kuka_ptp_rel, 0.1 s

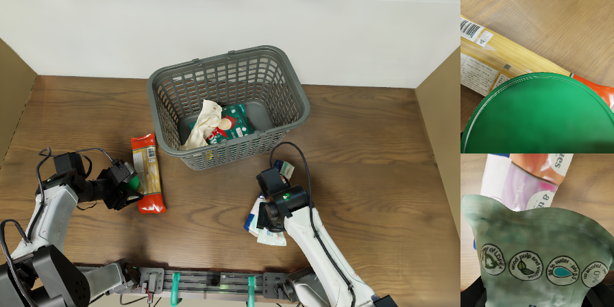R joints 24 75 52 -69 0 30, 176 -168 116, -3 -1 -100, -10 -99 2, 53. L joints 25 84 50 -49 34 71, 266 268 102, 33 -46 -82, -75 -66 7, 74. Camera 70 -45 893, 38 1 -93, 4 -100 0

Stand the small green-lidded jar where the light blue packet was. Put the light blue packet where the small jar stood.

R: PTP_REL {A1 -4.65, A2 -0.92, A3 -1.06, A4 0.15, A5 -0.07, A6 -4.05}
R: GRIP(46.1)
L: PTP_REL {A1 2.54, A2 0.36, A3 0.35, A4 -0.03, A5 0.07, A6 0.45}
L: GRIP(67.3)
